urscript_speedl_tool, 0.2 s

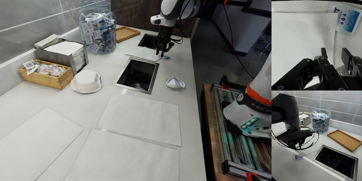R 183 362 757, 0 100 1, 73 0 -68, 32. Camera 400, 6 67 74, 100 -9 0

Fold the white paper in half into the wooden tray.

speedl(in_tool([0.002, -0.001, 0.050, 0.00, 0.00, 0.00]), a=5)
rq_move(163)
